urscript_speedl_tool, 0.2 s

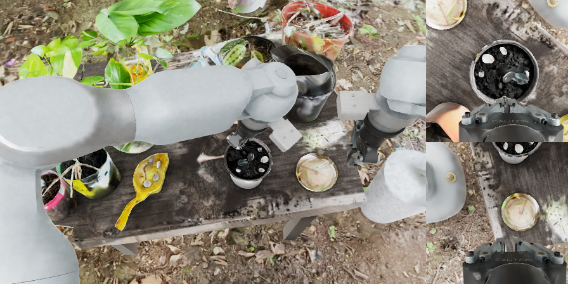R 282 695 305, 0 100 0, 11 0 99, 14. L 38 758 380, -14 98 15, -72 0 -70, 5. Camera 882, -3 89 46, 100 3 0

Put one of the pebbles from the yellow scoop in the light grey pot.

speedl(in_tool([0.000, 0.000, 0.000, 0.00, 0.00, 0.00]), a=5) # right
rq_move(219) # right
speedl(in_tool([0.003, 0.001, 0.028, 0.00, 0.00, 0.00]), a=5) # left
rq_move(255) # left
